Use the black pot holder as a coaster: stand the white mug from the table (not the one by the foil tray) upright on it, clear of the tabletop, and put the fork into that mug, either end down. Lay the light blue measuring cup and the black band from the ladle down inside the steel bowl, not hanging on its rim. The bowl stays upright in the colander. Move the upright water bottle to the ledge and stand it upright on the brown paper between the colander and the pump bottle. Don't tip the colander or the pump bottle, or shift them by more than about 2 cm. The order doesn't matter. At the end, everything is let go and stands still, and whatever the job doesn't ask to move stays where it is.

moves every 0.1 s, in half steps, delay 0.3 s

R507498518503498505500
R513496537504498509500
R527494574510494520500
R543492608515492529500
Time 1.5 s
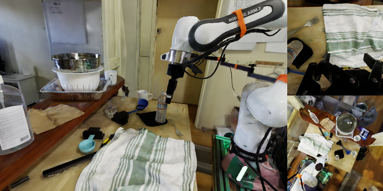C522 R534567403487598487473484405088e651476365

R560488635520490536500
R570484646523488541500
R573482650524488543500
R572482648526486546500
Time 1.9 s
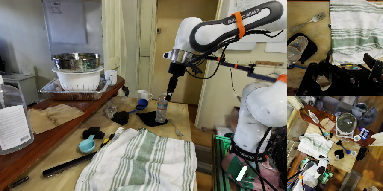C522 R536567413479597490476485404088e653477364

R565484639526488544500
R559488631527488540500
R537504605523490529500
R519520585518492522500
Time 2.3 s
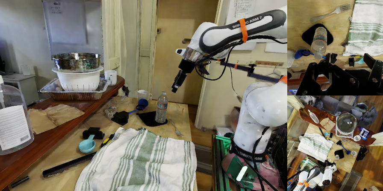C522 R545565437460592498483491402088e660482362

R499532551512494512500
R485538528507494505500
R483530513504494499500
R488520508
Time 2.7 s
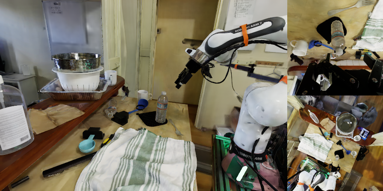C522 R551565453445584505486497401088e664485364

R497510507
R500502510
R502498511
R502496511
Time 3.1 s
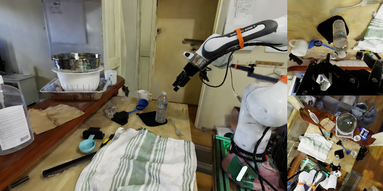C522 R549569455445583505488498401088e663483369

R502498509
R501498506
hold
hold
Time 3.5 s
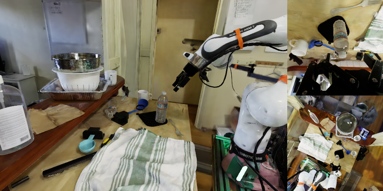C522 R549569455445583506488499401088e662483369

hold
hold
hold
hold
